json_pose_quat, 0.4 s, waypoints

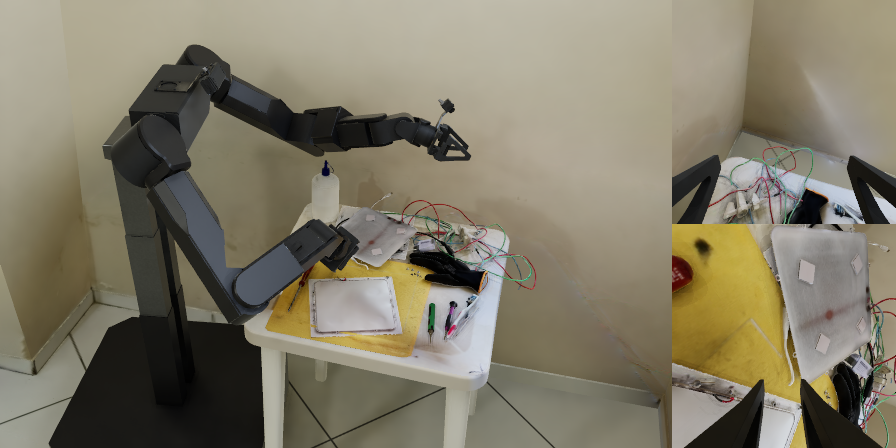R 409 2 66, 23 64 -74, 58 52 63, 28. L 693 167 303, 94 -9 -33, 0 -97 26, 99. Camera 550 -1547 1232, -9 82 -56, 99 11 0
{"right": {"position": [0.409, 0.002, 0.066], "rotation": [0.007, -0.331, -0.871, -0.363], "gripper": 0.028}, "left": {"position": [0.693, 0.167, 0.303], "rotation": [0.107, 0.813, 0.075, 0.567], "gripper": 0.099}}

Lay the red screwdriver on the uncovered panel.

{"right": {"position": [0.361, -0.002, 0.065], "rotation": [0.060, -0.489, -0.813, -0.309], "gripper": 0.030}, "left": {"rotation": [0.107, 0.813, 0.075, 0.568]}}
